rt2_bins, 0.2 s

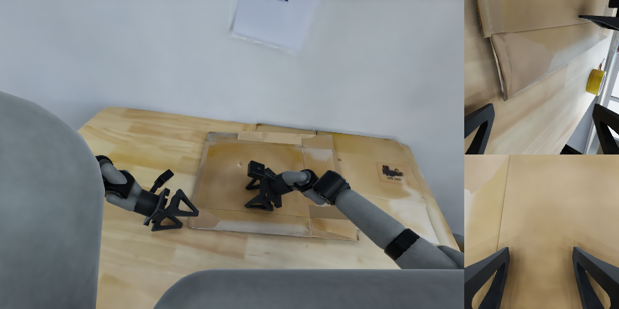R 450 2 25, 7 75 -66, 100 -9 1, 60. L 360 176 54, -7 -82 -57, -5 -57 82, 90. Base. Camera 66 62 611, 69 -1 -72, 0 -100 1

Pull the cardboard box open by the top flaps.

0 132 127 129 132 133 128 85 128 128 128 128 128 128 0 128 128 128
